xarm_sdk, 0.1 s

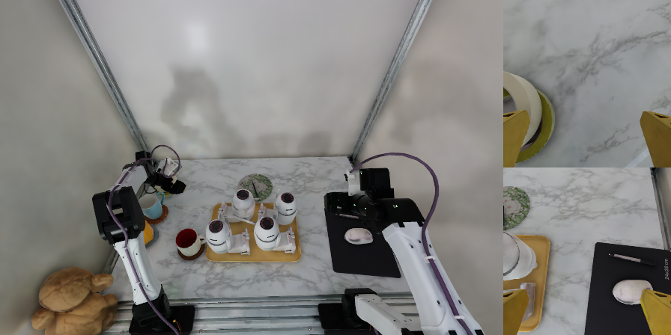R 282 -302 257, 65 1 -76, 1 -100 0, 93. L 508 360 99, 45 -38 -81, -59 -81 5, 92. Camera -116 -2 841, 69 1 -72, -1 -100 -2
right.set_servo_cartesian([281.6, -302.0, 257.4, 179.9, -40.5, 0.7])
right.set_gripper_position(848)
left.set_servo_cartesian([507.8, 360.3, 98.6, 176.4, -36.0, -33.9])
left.set_gripper_position(839)

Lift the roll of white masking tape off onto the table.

right.set_gripper_position(850)
left.set_servo_cartesian([528.0, 385.2, 88.9, 178.6, -35.2, -29.4])
left.set_gripper_position(850)
